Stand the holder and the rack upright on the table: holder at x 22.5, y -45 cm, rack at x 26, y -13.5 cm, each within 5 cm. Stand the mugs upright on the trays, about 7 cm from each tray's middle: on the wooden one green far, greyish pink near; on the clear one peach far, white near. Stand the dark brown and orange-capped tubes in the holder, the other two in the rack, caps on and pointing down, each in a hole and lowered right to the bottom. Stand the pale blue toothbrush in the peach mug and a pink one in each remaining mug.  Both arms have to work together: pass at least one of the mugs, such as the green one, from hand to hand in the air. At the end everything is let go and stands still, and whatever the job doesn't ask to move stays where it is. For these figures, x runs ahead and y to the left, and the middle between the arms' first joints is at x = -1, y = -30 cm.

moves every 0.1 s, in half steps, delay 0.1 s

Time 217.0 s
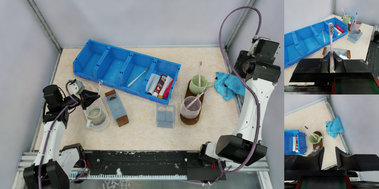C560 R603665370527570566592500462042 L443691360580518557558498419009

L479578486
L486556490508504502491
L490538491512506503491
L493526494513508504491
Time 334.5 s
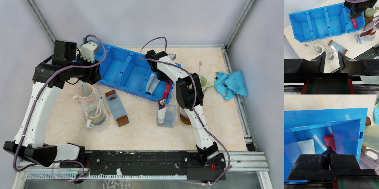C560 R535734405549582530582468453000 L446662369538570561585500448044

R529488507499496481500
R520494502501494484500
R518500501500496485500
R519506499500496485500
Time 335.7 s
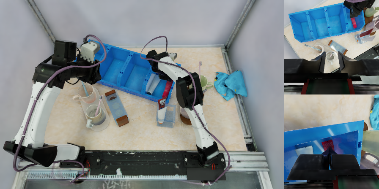C560 R538735408553578533581466452000 L446662369538570561585500448045

R478496496503498511500
R473494498506498516500
R466494501507498519500
R463496504508498523500
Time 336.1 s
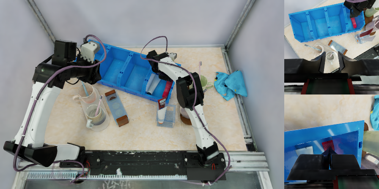C560 R538736408552578534581467451000 L446662369538570561585500448045

R466494503506498521500
R468494503505498520500
R467476499503498518500
R472458490500498515500
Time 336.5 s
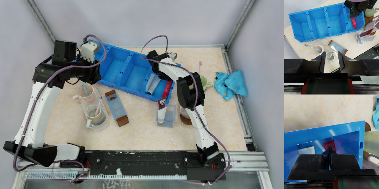C560 R537736409550578537582471450000 L446662369538570561585500448045

R468446474495496517514
R464436460492492519510
R459436442487488523526
R459434434486486521515
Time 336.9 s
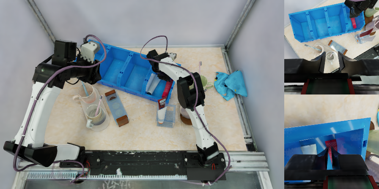C560 R535735408545582535584474452014 L446662369538570561585500448045

R463436433486486519512
R475444451492488514500
R479448456492488512518
R484450462493488510518
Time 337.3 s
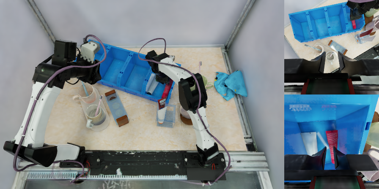C560 R530733400537588531588478457029 L446662369538570561585500448045

R483448464495488509513
R485446466497488510500
R485444466497490510500
R486444471498490508500
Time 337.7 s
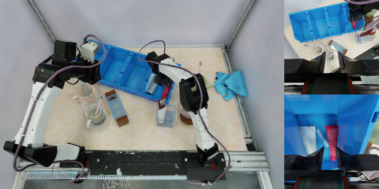C560 R529733397533590528590479461044 L446662369538570561585500448045

R486446471498490508500
R488448471498490506500
R491450474498492506500
R493450481501492504500
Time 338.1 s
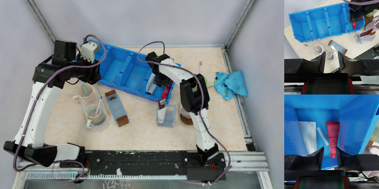C560 R527732395531591526591480463044 L446662369538570561585500448045

R494450486503494503500
R496450486503494503500
R497450489503494503500
R497454489503494503500
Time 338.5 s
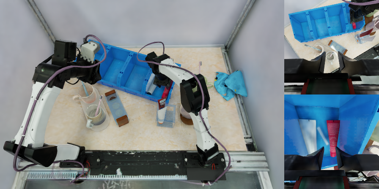C560 R527731394529592526591481464044 L446662369538570561585500448045

R498466493
R499486496
R501504498
R500510500
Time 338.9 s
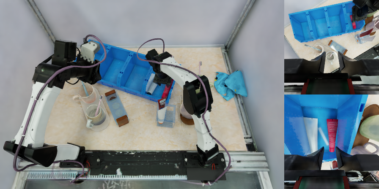C560 R527724392528592529592483466044 L446662369538570561585500448045

R499510502
R499510502
R499510502
R499508502
R499508502
R499508502
R499508502
R499508502
R499508502
R499506502
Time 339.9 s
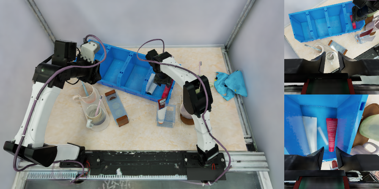C560 R527725392528592528592482466044 L446662369538570561585500448045

R499504504
hold
hold
R499498504
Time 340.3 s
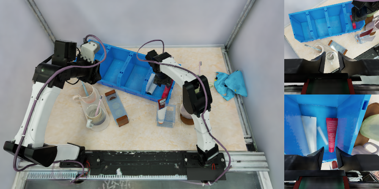C560 R527726392528592527592482466044 L446662369538570561585500448045

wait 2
R504506495498502491500
R508514488497504482500
R511520482495506474500
R516516482494508469500
R519506485496508470500
R522496488499508475500
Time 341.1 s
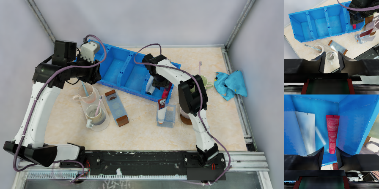C560 R526731390535590524591473467044 L446662369538570561585500448045

R523490492502508480500
R521484494503506484500
R515492498503504488500
R513500500503504490500
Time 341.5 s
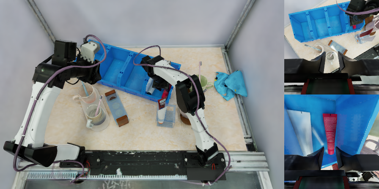C560 R527732389541588522588467466044 L446662369538570561585500448045

R511508499503502490500
R511516499502502492500
R511520499502502492500
R511522497502502492500
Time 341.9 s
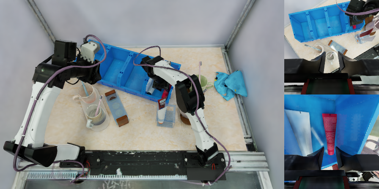C560 R528733389542588522588467465044 L446662369538570561585500448045

R511520497502502492500
R511518497502502492500
R511518497502502492500
R511514497502502492500
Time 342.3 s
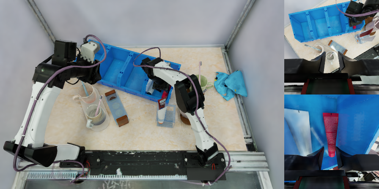C560 R528735389542588522588467465044 L446662369538570561585500448045

R511510497500502492500
R511506497500502492500
R511502497502502492500
R511502497502502492495
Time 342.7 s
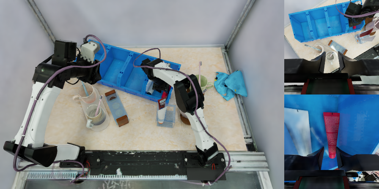C560 R528737389542588522588466466044 L446662369538569561585500448045

R513502498502502492495
R513502498502502492491
R512504495502502494494
R511504497502502494492
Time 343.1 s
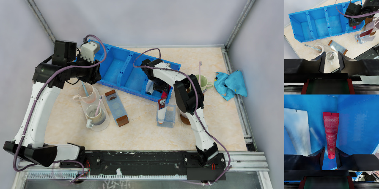C560 R528737389543587522587465466037 L446662369538569561585500448045

R509502496501502496495
R509502498501502496493
R507502498503502497495
R507502498503502497490
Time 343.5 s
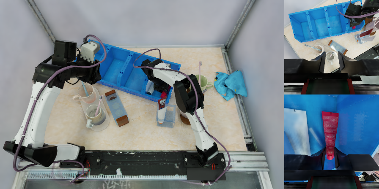C560 R529738389544587522587465466029 L446662369538569561585500448045

R507502498503502497491
R507500498501504498492
R502500499499504502495
hold
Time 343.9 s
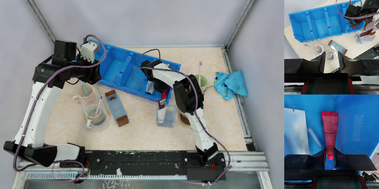C560 R529738388546586523586463466024 L446662369538569561585500448045

hold
R499500498499502502506
hold
R492482500499502502490
R485462502
R477438506506502508478
R476418510510500509480
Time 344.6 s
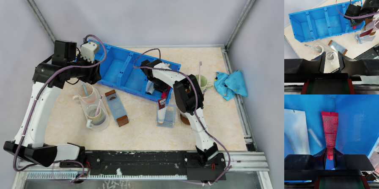C560 R529736389546586523586464464021 L446662369538569561585500448045

R485402502518498516481
R486380498529494523481
R487384500531494524481
R486374506538492526490
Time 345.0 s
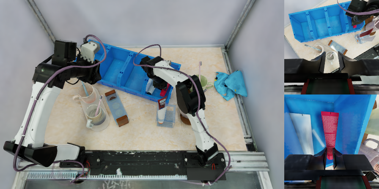C560 R528729389542587527587470462020 L446662369538569561585500448045

R481382515542490529490
R483418510532490520490
R479418506532484518490
R472412509537478517490
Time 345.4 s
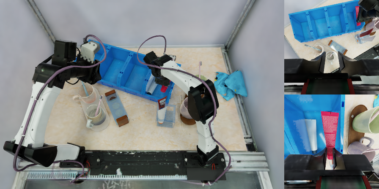C560 R527716389532586541590486458020 L446662369538569561585500448045

R468414501538468513490
R465408500541460510490
R459412505543454504490
R457422504542450498490
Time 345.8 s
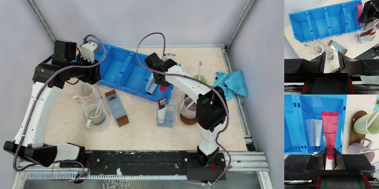C560 R524709386522581554595495468020 L446662369538569561585500448045

R457430504542448493490
R459430505544448492490
R460424507546448493490
R460418509548450493490
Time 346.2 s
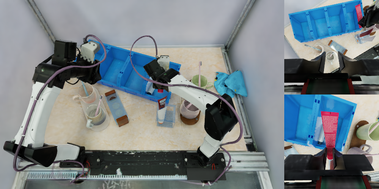C560 R519705382509574566600496491020 L446662369538569561585500448045

R458414509549450496490
R454414507549450498490
R455416505548450501490
R451414504547448503490
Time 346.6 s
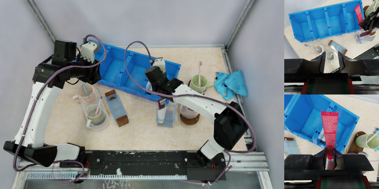C560 R515701380496564577599491513020 L446662369538569561585500448045

R446412501548446508490
R442410498547444510490
R439408495548444514490
R437406494547444516490
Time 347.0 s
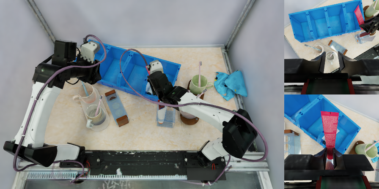C560 R512698377478554581594488533020 L446662369538569561585500448045

R436406492549444518490
R436404490548442520490
R437402488548442522490 L522492496498504493500
R437398486549442525490 L544484492494508486500
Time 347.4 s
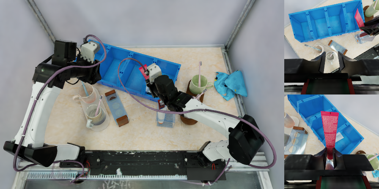C560 R506694374458543580584486552020 L446662369538569561585500448045

R439396486550444527490 L568472489491512474500
R446396486550446527490 L589462487487516467500
R457402491545456524490 L577472487486514471500
R458400488543458523490 L576476483484516470500
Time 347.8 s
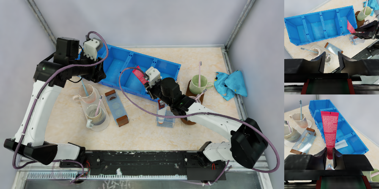C560 R500691372438531572572486568020 L454658369546566559583492444045

R460400486543460523490 L572480482484514470500
R465404485541462523490 L572476482484514470500
R472412488537470521490 L558480488488512476500
R476414489536472519490 L550480492490510478500
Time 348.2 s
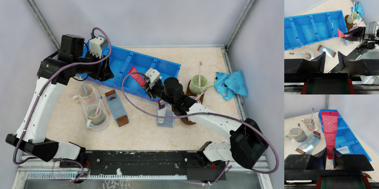C560 R496687370426522564562484577020 L463656366557564552578479441045

R478418489534476518490 L545480495493510481500
R482422491534478518490 L547478495495510482500
R483426493533480516490 L545478496497510482500
R485430494531482515490 L540480499496508484500
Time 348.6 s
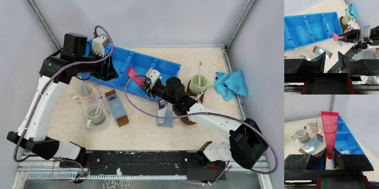C560 R494685369420516558556483581020 L467654365562562548575472439045

R487430494532482513490 L535480500496508484500
R487434494530484513490 L535482502496508486500
R487438494530484513490 L535482500496508486500
R489442495528486512490 L534484499498508487500
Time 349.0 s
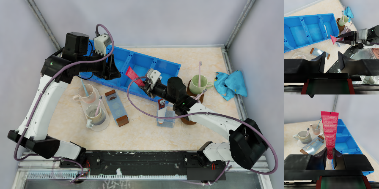C560 R493682368417512554552482584020 L470653365566560546572468439045

R490446497526488512490 L527486500499508489500
R494448500524492509490 L520488502500506492500
R494450500522492509490 L516490503500506494500
R496454501522494509490 L516492503500504494500
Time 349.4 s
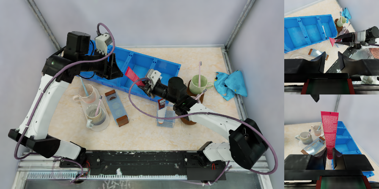C560 R492681367415509552549481585020 L472652365568558545571466438045

R496454501522494509490 L516492503500504494500
R495456503521496508490 L514492502500504494500
R498466501515496506490 L510494501
R498476501509498505490 L504494499
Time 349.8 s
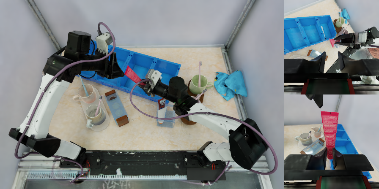C560 R491678368414505550548477585020 L474651365570557544569464437045

R500484500505500504490 L502496501
R500490500 L500498500
R500494500
hold
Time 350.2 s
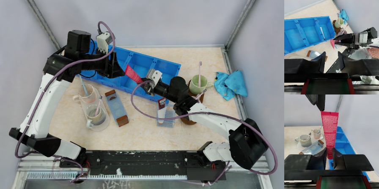C560 R491676368413501550548474584020 L474651365571556544568463437045

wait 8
L510516507493488502500
L525528514489478503500
L534538520485470502500
L531546528484464504500
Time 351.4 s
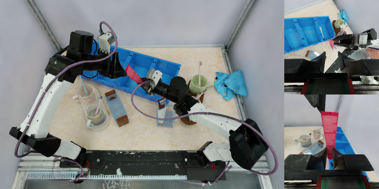C560 R491675368413501550548474584020 L477651364570556544569462439045

L520546533484464504500
L513540533488466505500
L508532529491470504500
L507530525493474504500
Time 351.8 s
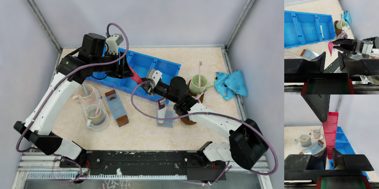C560 R491676368413502550548474584020 L482656367564560548576459451045

L506528521493476504500
L501526517494480505500
L501528517494482505500
L501528517494482505500
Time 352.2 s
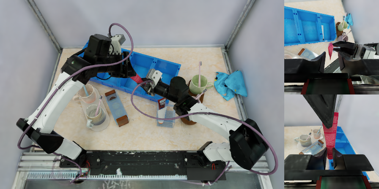C560 R491676368413502550548474584020 L484658368560562551580457458045

L503528518494484505500
L500526515496486505500
L497522512497490503500
L493516510499492504500
